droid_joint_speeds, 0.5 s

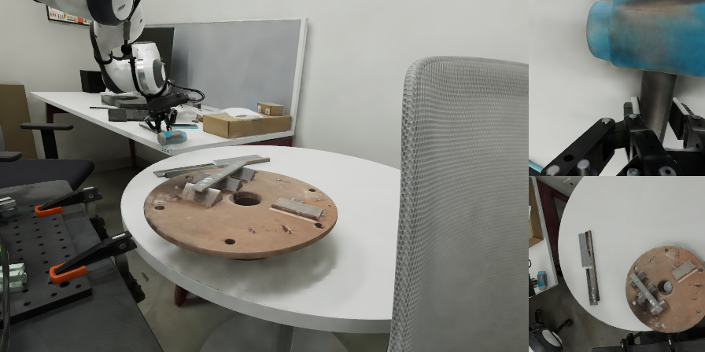R joints 44 70 13 -59 -28 145 -30, 520 663 23, 25 19 -95, -96 -9 -27, 27. Camera 150 -499 298, 57 75 -34, 81 -58 9

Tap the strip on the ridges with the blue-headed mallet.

[-0.08, -0.27, 0.04, -0.27, 0.02, -0.03, 0.01, 1.00]
